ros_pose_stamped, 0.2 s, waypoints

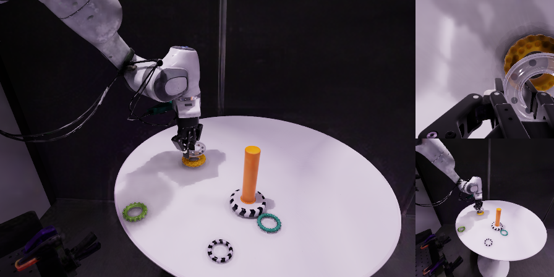R 646 93 66, 2 2 -100, 98 19 2, 24. Camera 186 -479 525, 61 63 -48, 72 -70 0
pose: {position: {x: 0.6457, y: 0.0926, z: 0.0662}, orientation: {x: -0.636, y: -0.771, z: -0.013, w: 0.001}}
gripper: {position: 0.0240}

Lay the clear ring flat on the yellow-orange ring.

pose: {position: {x: 0.6491, y: 0.0932, z: 0.0620}, orientation: {x: -0.643, y: -0.766, z: 0.001, w: -0.003}}
gripper: {position: 0.0076}
